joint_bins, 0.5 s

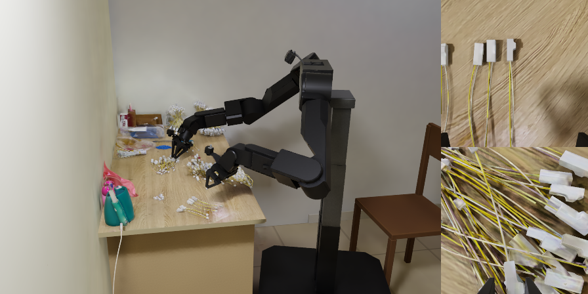R joints -50 16 37 -39 -30 39 41, 624 -140 34, 39 45 -80, 75 -66 0, 19. L joints 2 -52 -22 116 47 9 -57, 364 277 102, 52 -24 -82, -43 -90 -1, 79. Camera 123 1777 798, 13 -93 -34, -99 -14 0

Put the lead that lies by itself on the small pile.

129 133 122 109 118 126 149 61 128 128 128 128 128 128 128 203
